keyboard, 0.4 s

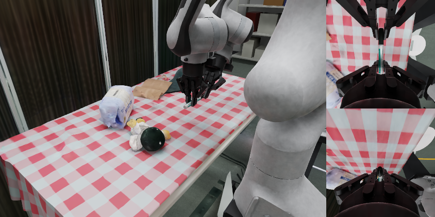R 165 385 843, -37 82 -44, 77 0 -64, 14. L 106 382 772, 0 100 0, 77 0 -64, 15. Camera 493, 0 47 88, 100 0 0

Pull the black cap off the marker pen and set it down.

R> d15 w17 x14 L> a14 f1 s19 x15
